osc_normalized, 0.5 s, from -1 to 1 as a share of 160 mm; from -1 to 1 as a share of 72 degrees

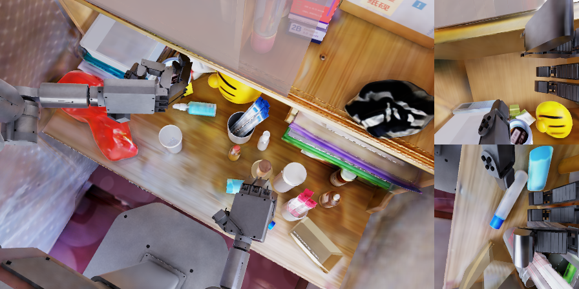R 378 -167 47, 11 -10 -99, -95 29 -14, 36, tips -59 -67 136, -67 -111 133, -42 -127 131, -6 -90 64. L 529 185 306, 83 45 -35, 54 -81 25, 70, tips -58 72 136, -71 149 129, -50 177 130, -11 105 33. Camera 247 -128 1093, 23 12 -97, 47 -88 0

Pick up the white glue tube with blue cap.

[0.009, -0.012, -0.071, 0.008, -0.012, 0.000, 0.37, 0.000, 0.000, 0.000, 0.000, 0.000, 0.000, 0.000, 0.000, 0.000, 0.000, 0.000, 0.000, 0.000, 0.000, 0.000, 0.000, 0.000, 0.000, -0.11, 0.000, 0.000, 0.000, 0.000, 0.000, 0.000, 0.000, 0.000, 0.000, 0.000, 0.000, 0.000]
